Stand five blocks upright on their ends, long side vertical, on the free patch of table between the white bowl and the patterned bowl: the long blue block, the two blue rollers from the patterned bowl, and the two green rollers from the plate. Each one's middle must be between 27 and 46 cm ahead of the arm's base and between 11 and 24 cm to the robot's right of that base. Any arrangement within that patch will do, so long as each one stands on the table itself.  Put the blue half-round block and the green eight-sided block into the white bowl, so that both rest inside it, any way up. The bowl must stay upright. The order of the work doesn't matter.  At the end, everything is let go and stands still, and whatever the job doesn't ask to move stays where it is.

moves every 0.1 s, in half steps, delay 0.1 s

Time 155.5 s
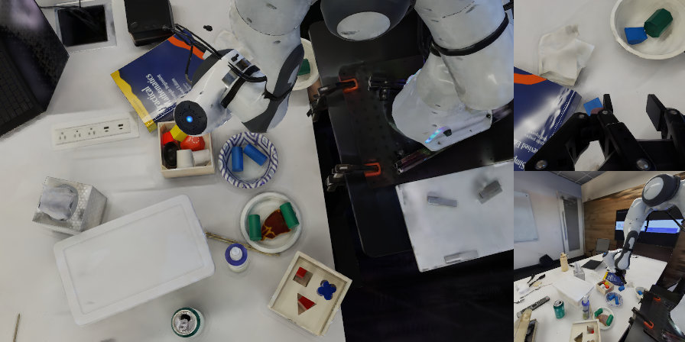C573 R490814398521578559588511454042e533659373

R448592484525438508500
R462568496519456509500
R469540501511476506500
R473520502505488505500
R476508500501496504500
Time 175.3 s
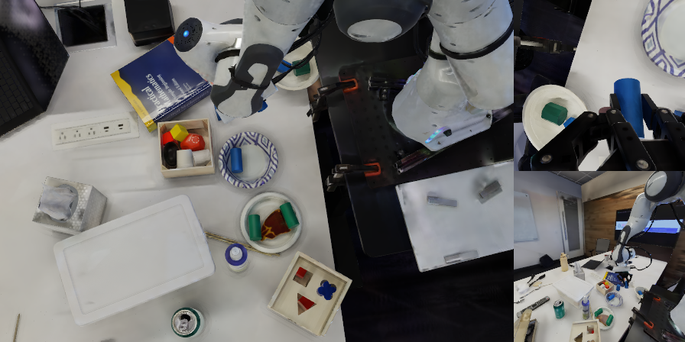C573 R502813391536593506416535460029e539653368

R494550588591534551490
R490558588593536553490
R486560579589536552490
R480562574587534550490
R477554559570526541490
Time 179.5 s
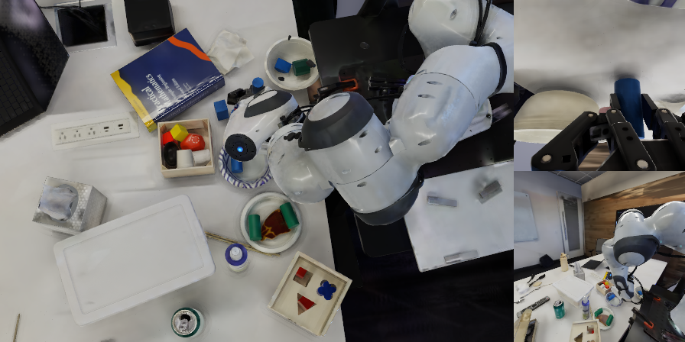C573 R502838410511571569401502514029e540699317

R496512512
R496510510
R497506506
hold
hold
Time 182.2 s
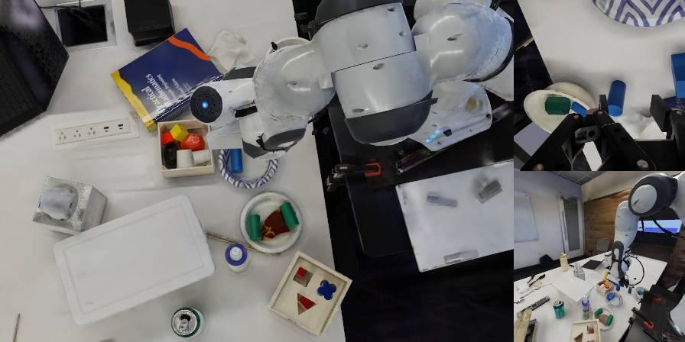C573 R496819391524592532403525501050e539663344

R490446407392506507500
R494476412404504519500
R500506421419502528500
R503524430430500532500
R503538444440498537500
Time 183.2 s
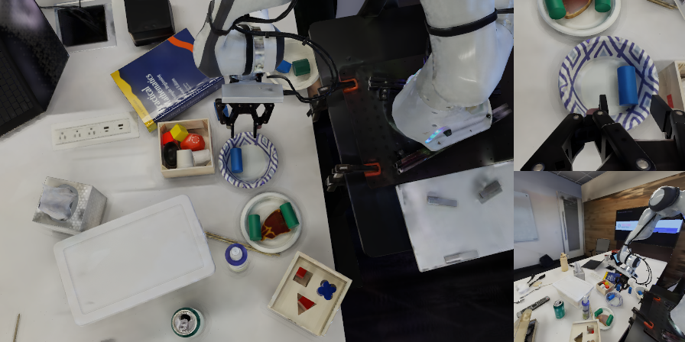C573 R493824370495579439401490495050e535662400

R487516480479494519500
R487500482488494512500
R490488484493494509500
R494484487495496505500
R498482490495496505500
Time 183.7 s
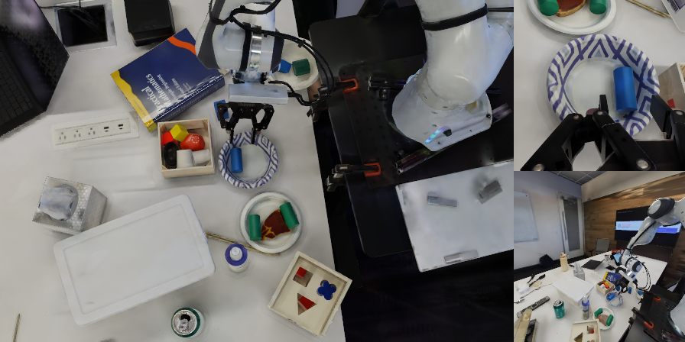C573 R492829368489573432402481495050e533671409

R501484492495496503500
R503486494
R502486498
R502488502
R503490505
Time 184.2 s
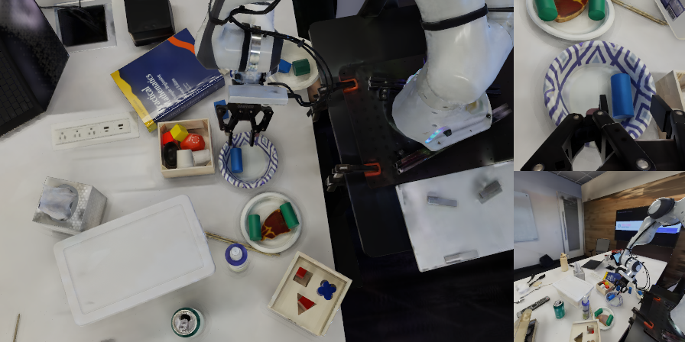C573 R491828366489571431402480494050e533671408

R505492505
R508496503
R510498502
R508500499
R506500499
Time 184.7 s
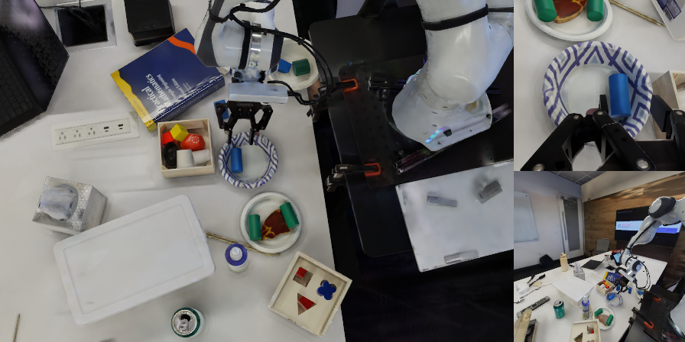C573 R491827367489571431402479495050e533670408

hold
hold
hold
hold
R497516491502500510489
R495532483507500519489
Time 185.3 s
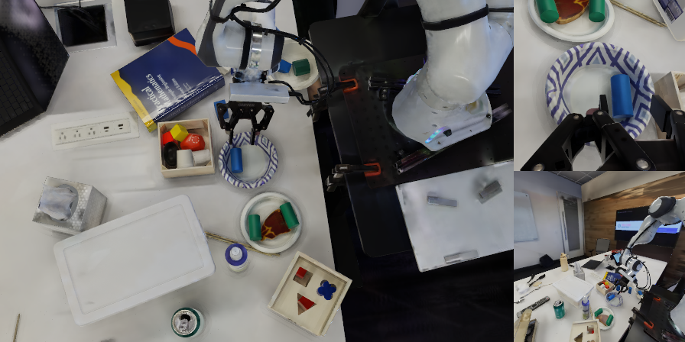C573 R492827367489571430402479494049e533670409

R490544476509500530492
R490558472511500536500
R490564472508500528500
R488568476505502519500
R483566479503504509500
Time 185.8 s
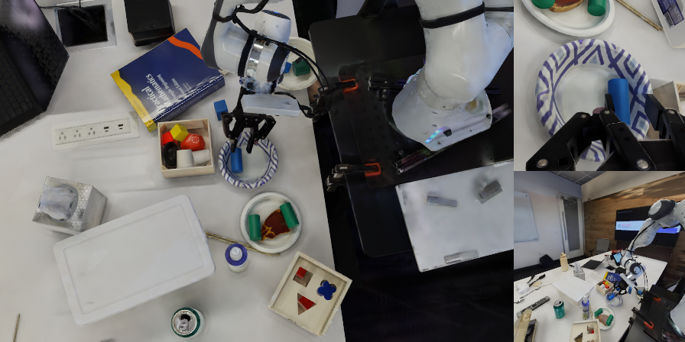C573 R492831363477570433408462492039e532674411

R477562480503504505500
R480550485
R483540489
R487532494
R488526496
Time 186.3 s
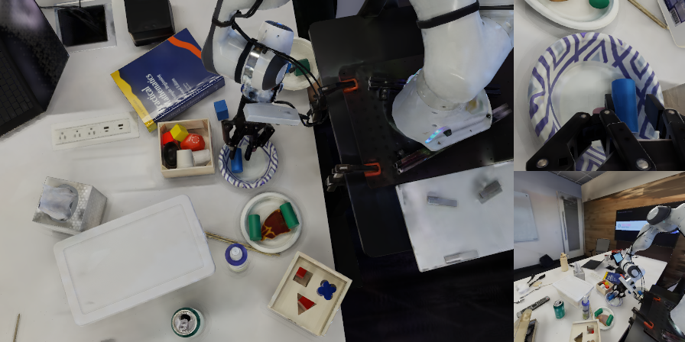C573 R490837360474569433409458492039e530680414

R490524496
R492524497
R495522495
R496516497
R498510500
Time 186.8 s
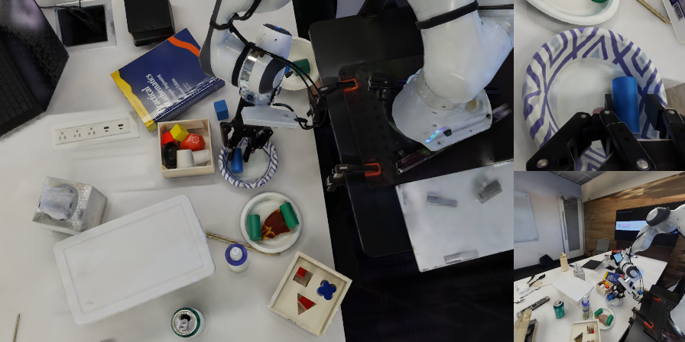C573 R489839360474571434409459492039e529682414

R498504502
hold
R501498504
R501498504
R502498502
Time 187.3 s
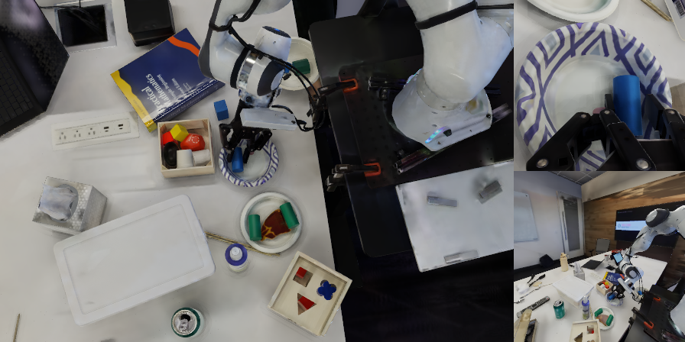C573 R489840360474571434409459493039e529684414

hold
hold
hold
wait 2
R502498500500500500461
R502496500500500500461
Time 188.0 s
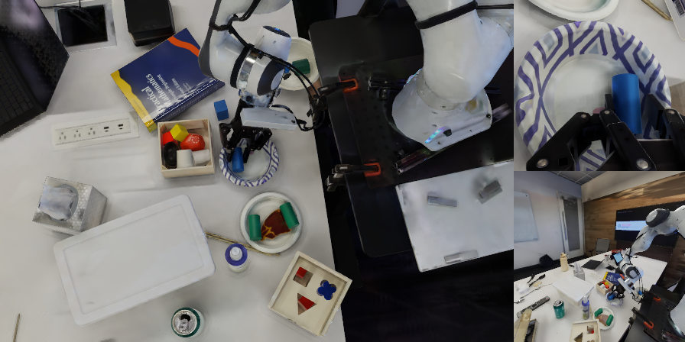C573 R489840360474571434409459493038e529684414

R502496500500500500464
R502496498498500500472
R502490500498500500472
R504484503498500500472
R507452509
R509422518
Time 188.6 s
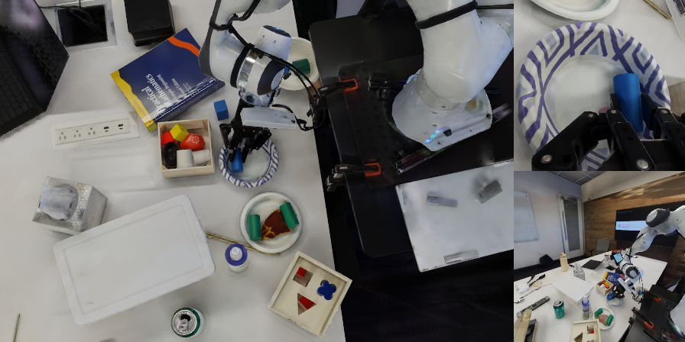C573 R489840360474571435409459493028e530682414

R517378535512500490490
R525344548523502479490
R530352551537502467490
R533370546547502461490
R535402536551500459490
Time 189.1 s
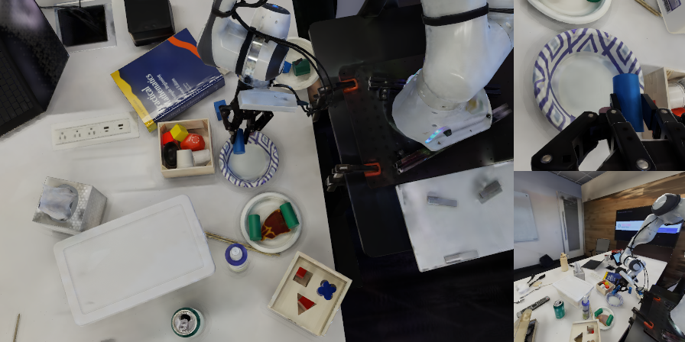C573 R490825369479580443406468490028e536666408

R534430528551500461490
R534452530550502463490
R531466535550502467490
R530476541556502468490
R529482545559500471490
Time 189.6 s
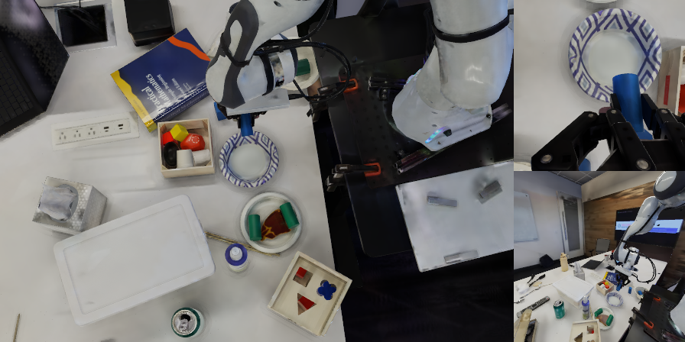C573 R495816377501596471402495481028e541652384

R529490547567500474490
R531498545572500477490
R534514552581504486490
R533530562592506492490
R529550571602512506490
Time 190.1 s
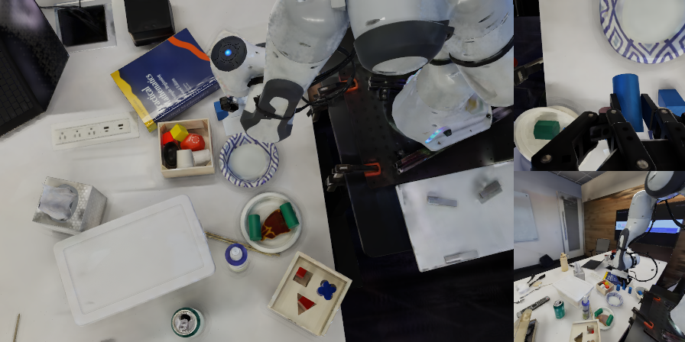C573 R501815386515598513403517483028e544654355

R520562580611516517490
R506566578609520527490
R488566575606524535490
R472552560584522533490
R461538544562518530490
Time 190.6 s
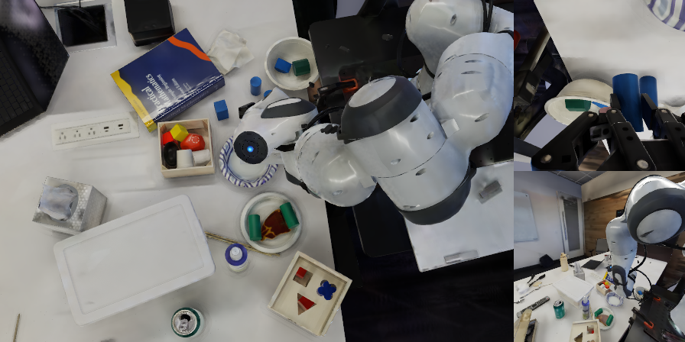C573 R511826395514576563401513505028e553682313

R459520528539510520490
R465504517522508514490
R471494506511508508490
R480490497505508505490
R485490492503506505490
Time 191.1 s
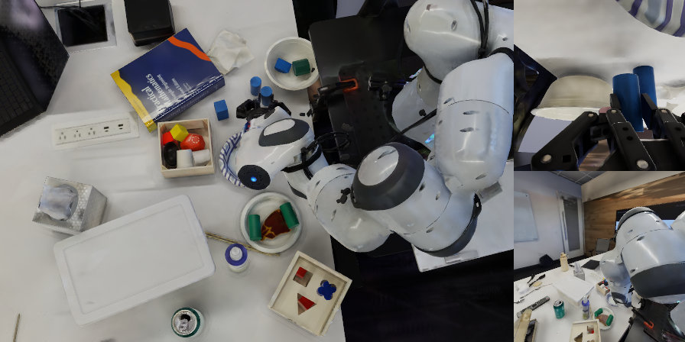C573 R507831401509562578401502510028e561704302

R489492490501506504490
R491494491
R497494493
R499496496
R503496496
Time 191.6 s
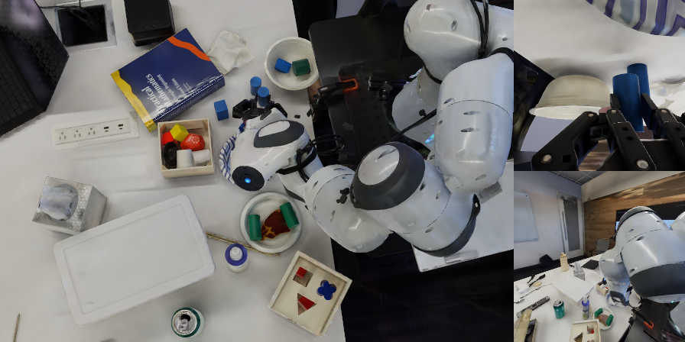C573 R506830400510562578401500513028e561704302

R502498498
hold
hold
hold
hold
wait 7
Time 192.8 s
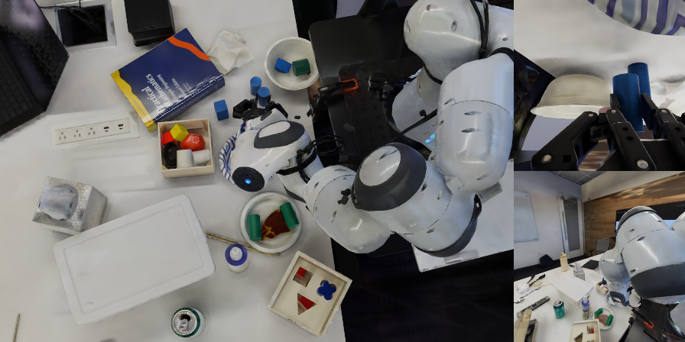C573 R506830400510562578401500513028e561704302

R500510498
R500520498
R500528498496500499490
R498538498
R496544499494500501490
R494548501
R491550505
R491550505
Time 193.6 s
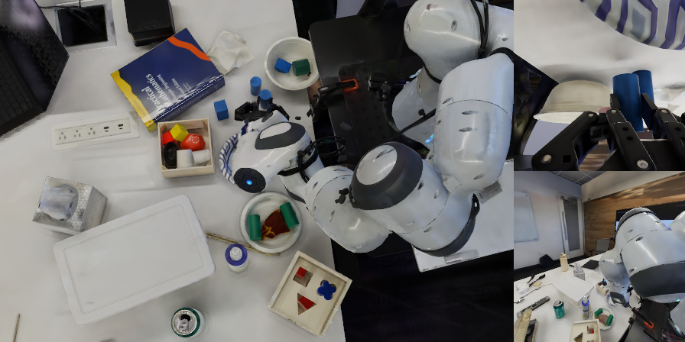C573 R507832399511563577401501513028e561704303

R489542504
R489536504
R489530504
R491528505
R491526505
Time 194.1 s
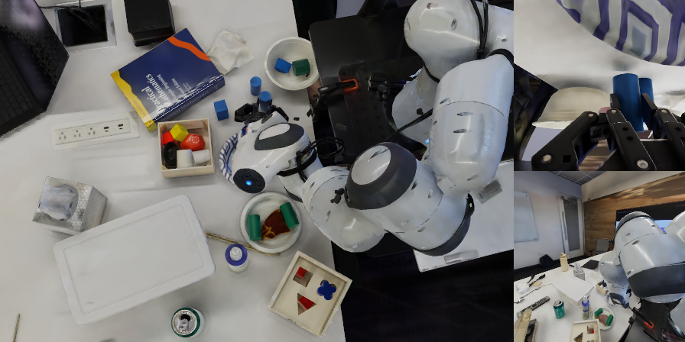C573 R507835399511563577401501513028e559706303

R493524505
R495516505
R498508502
R498504500
R499504496
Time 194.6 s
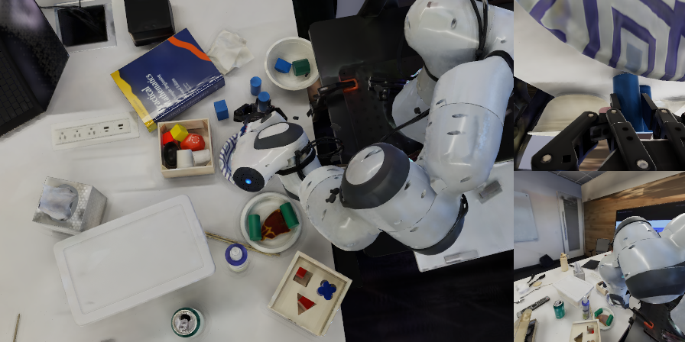C573 R506838400510564576401500513028e558708304

R499504496
R499504496
R499504496
R499504496
R499504496
R499504496
R499504496
R499504496
R499502496500498500534
R499502496500498500534
R499496494500498500534
R500482498500500500525
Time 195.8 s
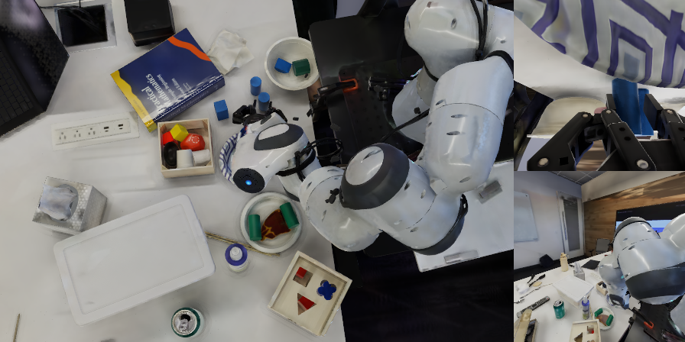C573 R506839399510564576401500513041e558708304

R500444486493500493517
R500412472486500488508
R500374437459500467500
R511346407433502447500
R523348378409512435500
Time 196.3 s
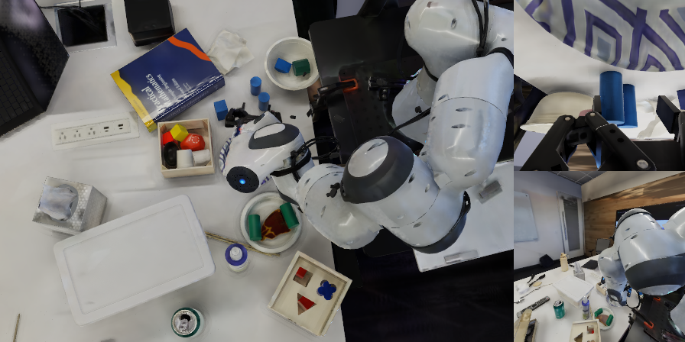C573 R501833395511569572401505510062e556700307

R526358360391520432500
R520380345381528447500
R512400332377530460500
R509430323376530480500
R512456322379528497500
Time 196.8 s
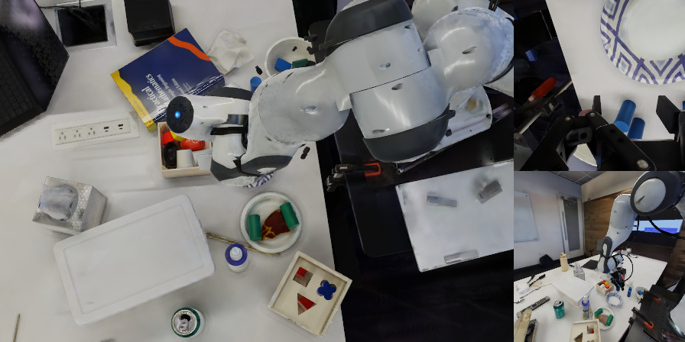C573 R500816370541590515409540509062e543664336

R516484334387522513500
R520504347393518526500
R524522370402510533500
R525534391411506541500
R526548413421500542500
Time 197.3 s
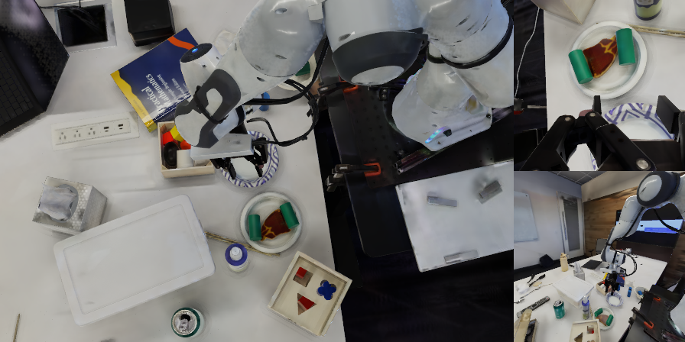C573 R497816341526580446404529498062e534660360

R526558423422496543500
R523550441438492535500
R515540458451492529500
R511522471469492519500
R512506478482494511500
